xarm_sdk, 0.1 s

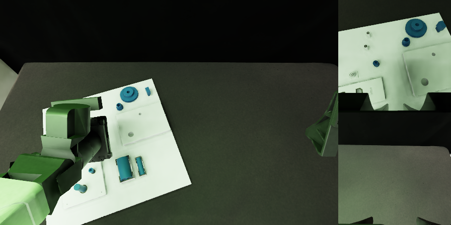R 336 -253 232, 73 -1 -68, -1 -100 1, 74. L 364 224 66, 62 7 -78, 12 -99 0, 25. Camera 201 32 567, 47 3 -88, 1 -100 -2
right.set_servo_cartesian([335.6, -252.5, 232.0, 179.5, -47.3, 0.0])
right.set_gripper_position(850)
left.set_servo_cartesian([364.4, 224.4, 65.8, -179.8, -38.4, 6.7])
left.set_gripper_position(288)

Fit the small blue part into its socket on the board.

right.set_servo_cartesian([335.5, -252.5, 231.8, 179.5, -47.2, 0.0])
left.set_servo_cartesian([404.8, 203.8, 79.1, -180.1, -40.3, 12.9])
left.set_gripper_position(286)
